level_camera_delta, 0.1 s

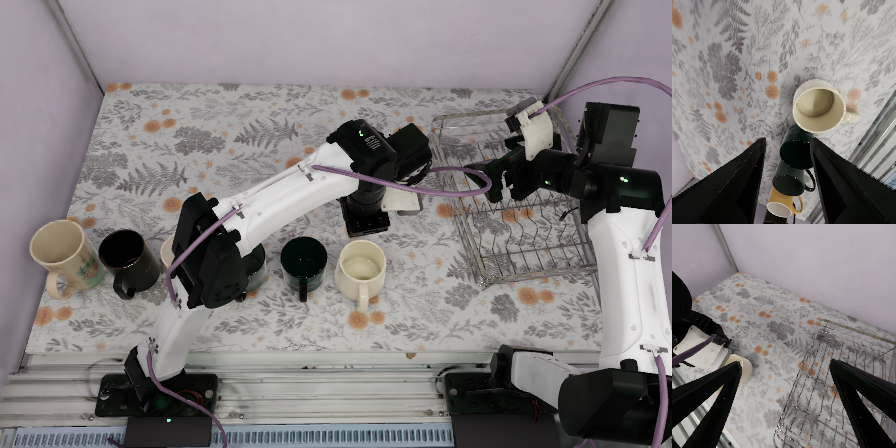R 279 620 496, -49 57 66, 81 1 59, 93. L 79 757 458, 4 98 21, 21 19 -96, 49. Camera 939, 4 86 51, 100 -4 0

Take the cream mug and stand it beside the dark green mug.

R502503502499502499501 L461459491499477484501
